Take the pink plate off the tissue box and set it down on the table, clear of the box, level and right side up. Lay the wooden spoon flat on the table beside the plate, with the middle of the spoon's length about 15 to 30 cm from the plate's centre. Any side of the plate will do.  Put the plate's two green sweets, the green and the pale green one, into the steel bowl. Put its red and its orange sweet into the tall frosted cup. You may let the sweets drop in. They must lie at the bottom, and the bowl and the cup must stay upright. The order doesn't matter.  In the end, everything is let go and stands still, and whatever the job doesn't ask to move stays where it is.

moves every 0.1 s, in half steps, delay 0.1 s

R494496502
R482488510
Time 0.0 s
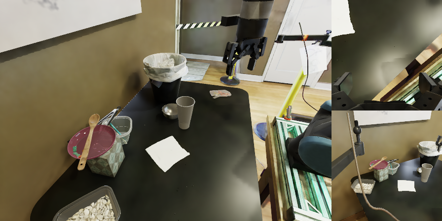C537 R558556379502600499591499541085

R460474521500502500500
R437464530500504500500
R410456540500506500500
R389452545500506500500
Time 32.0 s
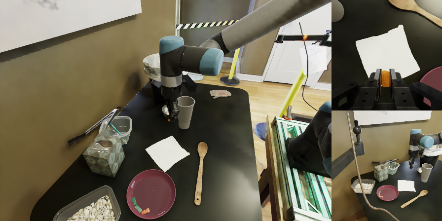C537 R502604383501600500521500402011

R518462545501516502490
R507480520501506502490
R498492501
R497494500
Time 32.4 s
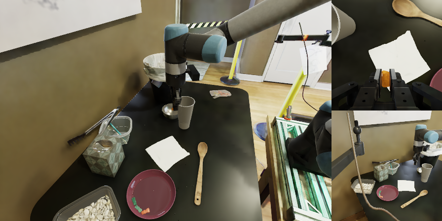C537 R505598390501600500512500401011

R497494500
R497494500
R497496500
hold
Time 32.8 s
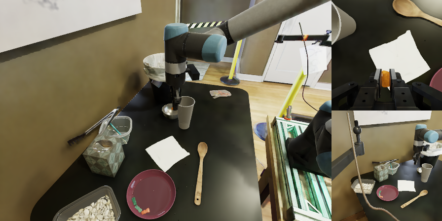C537 R505598391501600500512500401011

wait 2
R514510541
R551536630
R593560705
R600560688
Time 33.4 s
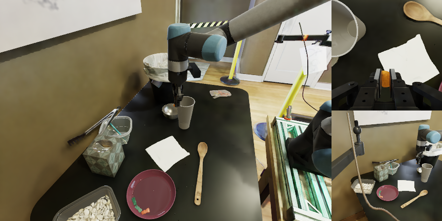C537 R509601404500600501513501401011

R560536598
R522516526
R503508497
R503508500
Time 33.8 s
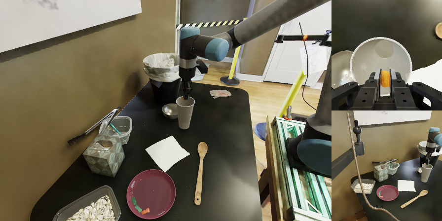C537 R519606422500600501513501401011

R502506499
R503506500
R502504499
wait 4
R500500500498500501514
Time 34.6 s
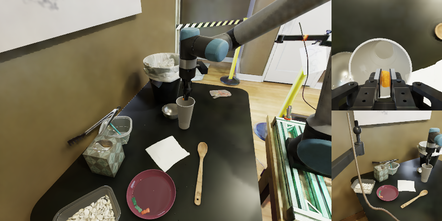C537 R519607422500600500512500401011

R500498500498500501509
R500496500500500500509
R500492500
R498478494497498500500
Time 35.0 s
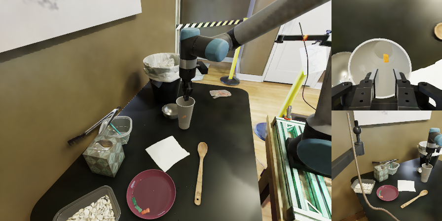C537 R520607422500600500512500401020

R493462485494498500500
R486456475490494501500
R483460467489494499500
R488474476493494501500
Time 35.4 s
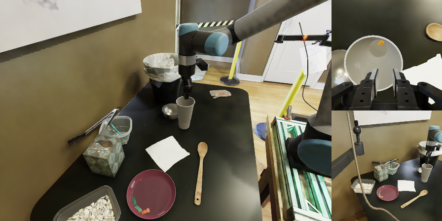C537 R519602418501600495514495401020

R492484491
R497492500
R496492501
R497494500
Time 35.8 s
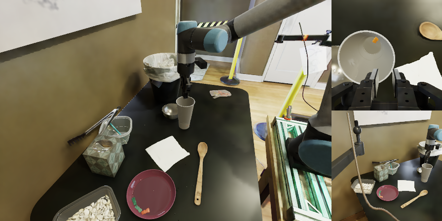C537 R518600416502600493516493402020

R497494500
R499496498
hold
hold
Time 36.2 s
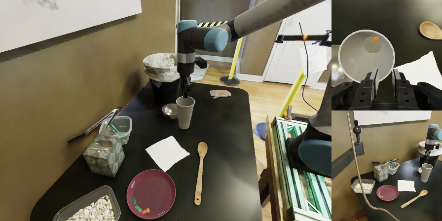C537 R517600416501600493516493402020

R487504490
R455520460
R409542412
R370566356497498500500
R349586305
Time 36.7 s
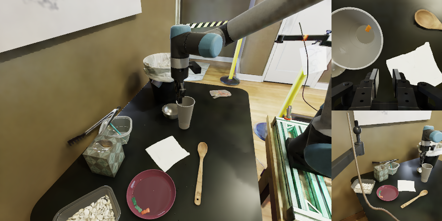C537 R507604406501600493516493402020

R350604260
R408572334
R425576317497498500500
R436586286
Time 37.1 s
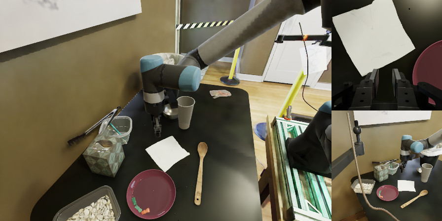C537 R485618371501600492517492402020

R446578310
R467572320499500498500
R483570323497498497500
R488584289
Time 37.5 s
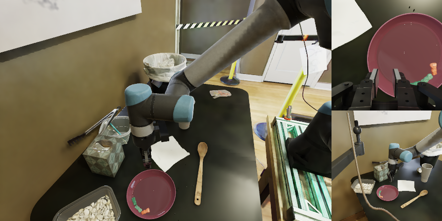C537 R476631337501600491518491402020

R501556365
R503528442
R501510486
R500506500
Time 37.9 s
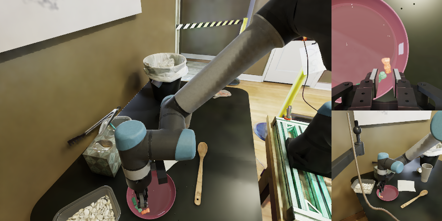C537 R475640314502600490519490402020

R501506502
R501506502
R501506502
R501504502
R498504501
hold
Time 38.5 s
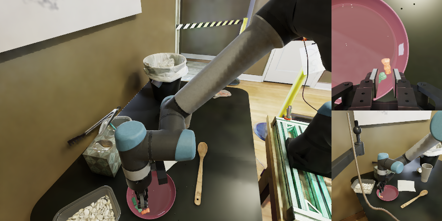C537 R475640314502600490519490402020

hold
hold
hold
R503514500498492501500
R507548496500476500500
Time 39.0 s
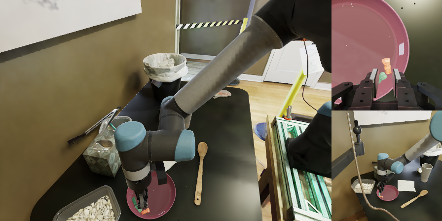C537 R475641314502599490519490402020

R513580494500460500500
R513578494500462500500
R510542497500478500500
R506512498499494498500
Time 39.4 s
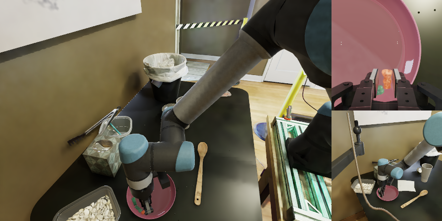C537 R477652313504599490538490408020

R503502497
hold
hold
hold
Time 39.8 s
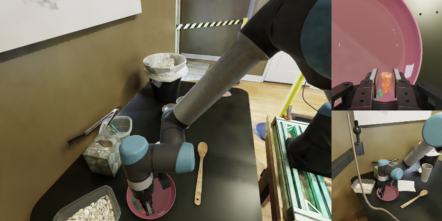C537 R477653313504599490539489409020

hold
R502500499500500500481
R502500499500500500481
R502500499500500500481
R500500500500500500490
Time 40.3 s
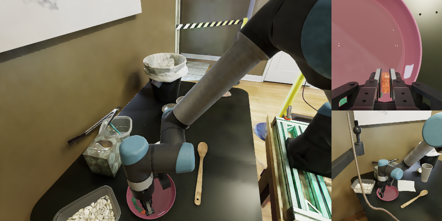C537 R477653313504599490539489409010

R500500500500500500490
R500500500500500500490
R502472512500502500490
R507442523503504500490
R518422558503514500490
R529424583504524502490
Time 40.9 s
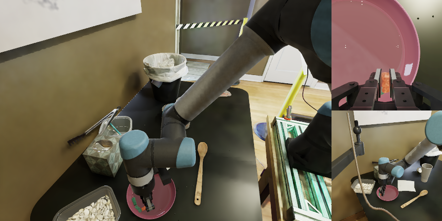C537 R478647316504599491538490408010

R536426604503530500490
R536426604504530502490
R536426604503528500490
R537426602504528502490
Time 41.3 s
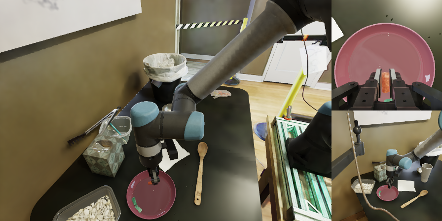C537 R485634332503600492522492403010

R537426602506528500490
R536426604506530500490
R536426604504530502490
R537426602503530500490
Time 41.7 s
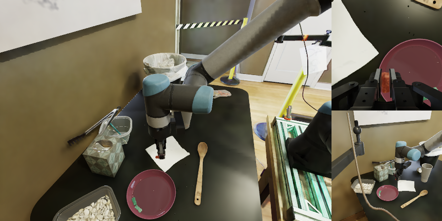C537 R491622350502600495504495400010

R540426602504528502490
R539426604504530499490
R539426604504530502490
R539426604504530502490
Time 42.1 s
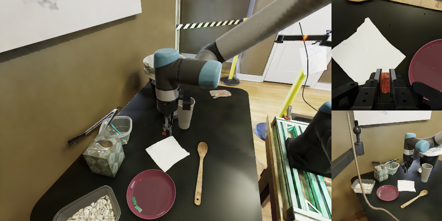C537 R498609368501600497486497401010

R539426604504528502490
R539426604506528500490
R532434593506526500490
R528440582504524502490
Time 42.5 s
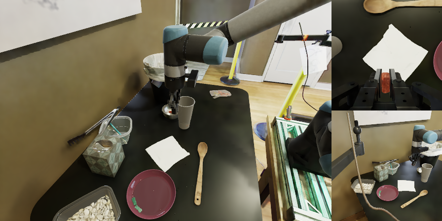C537 R505597386501600499469499405010

R515464548501514502490
R507480523501506502490
R501494504
R500494503
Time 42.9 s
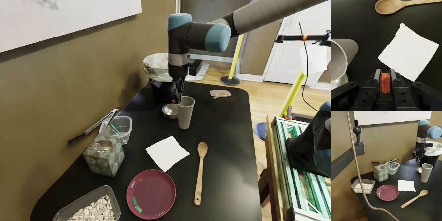C537 R508591394500600500461500408010

R500494503
R500496503
R501496502
hold
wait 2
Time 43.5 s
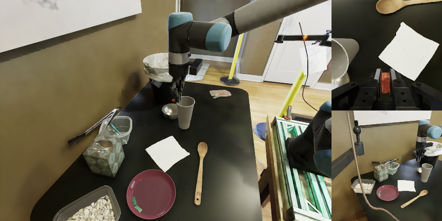C537 R508591395500600501461500408010

R509524542
R537576629
R573622706
R582616688
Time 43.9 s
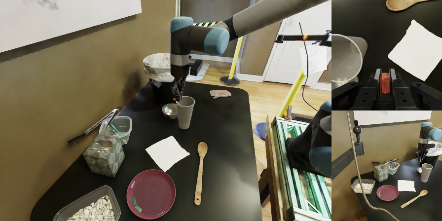C537 R511598408500600501461501408010

R552564598
R515522524
R500506497
R500506497
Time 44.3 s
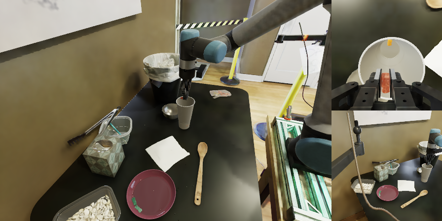C537 R520609426500600501461501408010

R500504497
R499504498
hold
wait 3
R500500500499500498514
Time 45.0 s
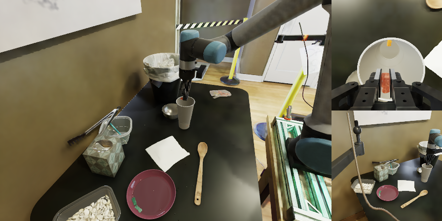C537 R520609426500600500461500408010

R500498500499500498511
R500494500500500500511
R500492500
R491470484500508500500
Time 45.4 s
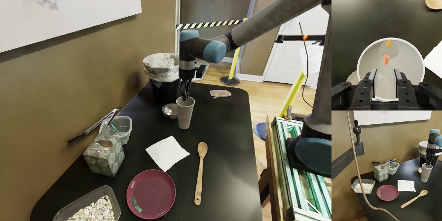C537 R520609426500600500461500408021

R483450465500516500500
R473438447500526500500
R469442439500528500500
R479462460500518500500
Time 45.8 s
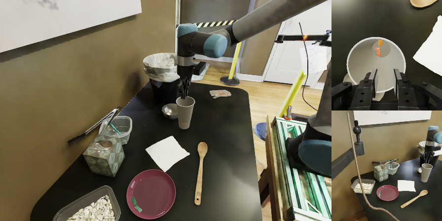C537 R516602419501600500452500412021

R490480482500508500500
R500494500
R500494500
R501496502
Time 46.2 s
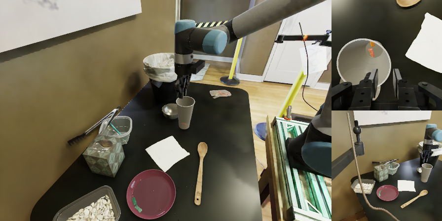C537 R514599415501600499446500416021

R501496502
hold
R492500494
R469510476
R436524447501502502500
R406542415500504500500
R385556380500508500500
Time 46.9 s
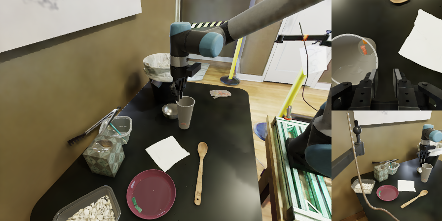C537 R507601410500600500446500416021

R371570349500508500500
R368580318500508500500
R377588295500508500500
R393594276500508500500
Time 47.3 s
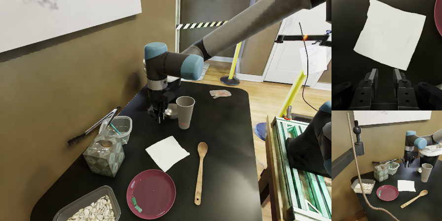C537 R485613382500600500442500419021

R412596267500508500500
R434596272500508500500
R457590287499508498500
R476578315500506500500
